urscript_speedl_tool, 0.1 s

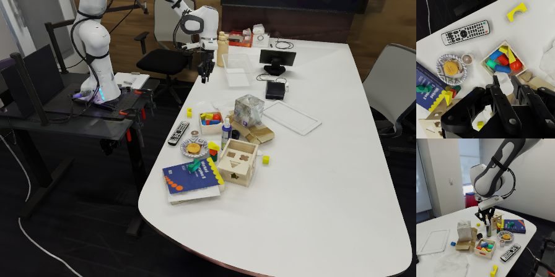R -15 671 1317, -8 98 -16, 54 18 82, 26. Camera 955, 0 63 78, 100 0 0

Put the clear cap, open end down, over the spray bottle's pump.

speedl(in_tool([-0.190, -0.102, -0.034, 0.25, -0.04, -0.21]), a=5)
rq_move(255)
